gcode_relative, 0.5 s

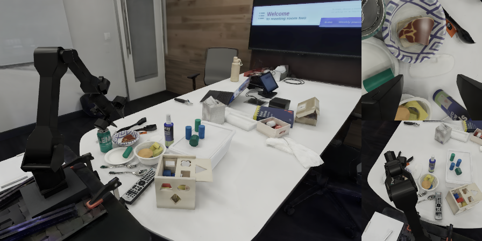R 380 278 170, 50 9 -86, 84 17 51, 55. Camera -63 -586 617, 64 63 -44, 70 -72 -1

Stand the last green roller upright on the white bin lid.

G91 G1 X-38.3 Y-39.4 Z-8.2 A-20.9 B-1.0 C32.8 S43.3
